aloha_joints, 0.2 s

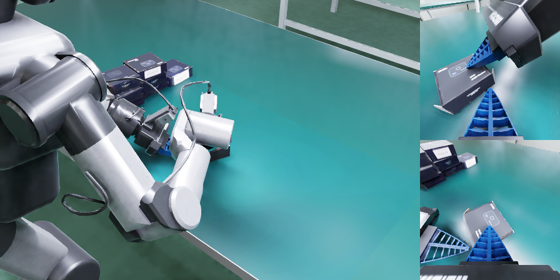R joints -16 -37 18 -107 135 -51 78, 457 -124 49, 58 47 -67, 64 -77 0, 0. L joints -21 19 -38 -94 -134 -35 -62, 394 -95 20, 44 -75 -50, -86 -51 0, 0. Camera -356 -857 878, 60 53 -60, 67 -75 0
[-0.371, 0.324, -0.672, -1.647, -2.344, -0.612, -1.090, 0.00, -0.280, -0.649, 0.316, -1.861, 2.357, -0.888, 1.358, 0.00]

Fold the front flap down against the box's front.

[-0.398, 0.330, -0.687, -1.621, -2.340, -0.589, -1.106, 0.00, -0.275, -0.650, 0.319, -1.849, 2.362, -0.879, 1.351, 0.00]
